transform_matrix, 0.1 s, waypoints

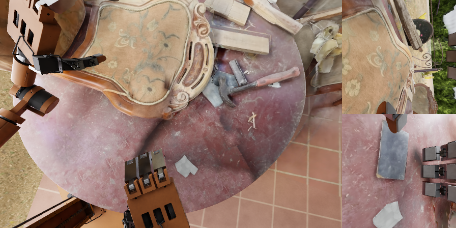R 295 5 50, -15 8 -99, -86 -51 9, 62, tips -133 -46 137, -163 -119 133, -140 -147 130, -116 -173 118. L 402 435 190, 55 4 -83, 53 75 39, 121, tips -131 37 143, -216 178 107, -191 208 105, -161 232 94. Camera 433 63 565, 11 18 -98, 87 -50 1
right matrix: 0.495 -0.855 -0.153 0.295 -0.857 -0.510 0.080 0.005 -0.146 0.092 -0.985 0.050; gripper: 0.062; thumb: -0.133 -0.046 0.137; index: -0.163 -0.119 0.133; middle: -0.140 -0.147 0.130; ring: -0.116 -0.173 0.118
left matrix: -0.641 0.533 0.552 0.402 0.660 0.750 0.043 0.435 -0.392 0.392 -0.833 0.190; gripper: 0.121; thumb: -0.131 0.037 0.143; index: -0.216 0.178 0.107; middle: -0.191 0.208 0.105; ring: -0.161 0.232 0.094

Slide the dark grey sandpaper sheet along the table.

right matrix: 0.495 -0.855 -0.157 0.285 -0.856 -0.511 0.084 0.007 -0.152 0.093 -0.984 0.047; gripper: 0.063; index: -0.164 -0.119 0.133; middle: -0.141 -0.148 0.130; ring: -0.117 -0.173 0.118
left matrix: -0.641 0.532 0.553 0.402 0.660 0.750 0.043 0.435 -0.392 0.392 -0.832 0.190; index: -0.216 0.177 0.107; middle: -0.191 0.208 0.106; ring: -0.160 0.232 0.094
